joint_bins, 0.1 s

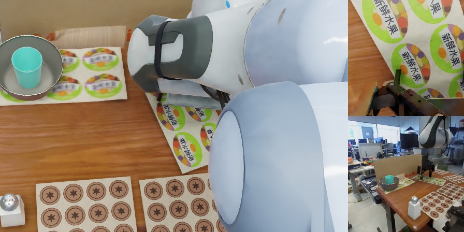R joints 1 39 -3 -111 4 151 -1, 610 -21 3, -1 1 -100, 7 100 1, 85. Camera 159 196 861, 43 -20 -88, -8 -98 19

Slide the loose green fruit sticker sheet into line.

130 128 126 128 132 128 138 247
